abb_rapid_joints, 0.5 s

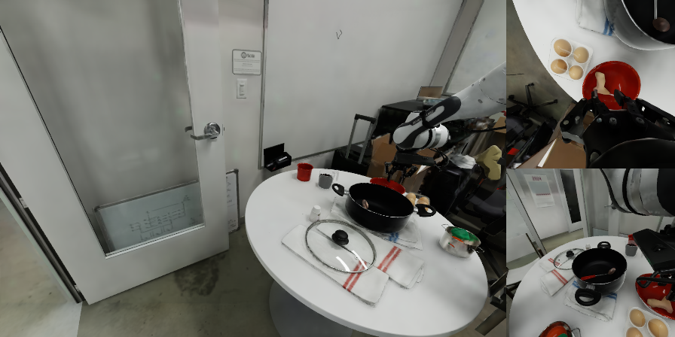R joints -18 69 -14 -73 18 140 18, 624 -359 95, -1 -2 -100, 82 57 -2, 40. Camera 344 731 605, 71 -53 -47, -59 -81 3
MoveAbsJ [-18.4,68.9,-14.3,-73.4,18.1,140.4,17.7], vmax, fine, tool0;
g_MoveTo 40.3;

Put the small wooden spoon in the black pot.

MoveAbsJ [-17.4,71.6,-15.9,-70.0,17.9,139.5,19.6], vmax, fine, tool0;
g_MoveTo 40.5;
